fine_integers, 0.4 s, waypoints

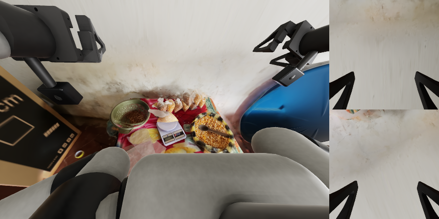R 423 -300 480, 84 14 -52, 10 91 40, 89. L 319 251 522, 95 1 -33, -1 100 1, 89. Base. Camera 62 60 574, 70 -1 -72, -1 -100 1
42270,-29967,48037,3427,21104,3797,8870,31888,25077,52153,-58,19024,150,8917,0,0,0

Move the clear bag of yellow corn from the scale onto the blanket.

46174,-28886,46286,4267,21930,5280,8866,31888,25080,52153,-61,19030,166,8917,-13,12,0
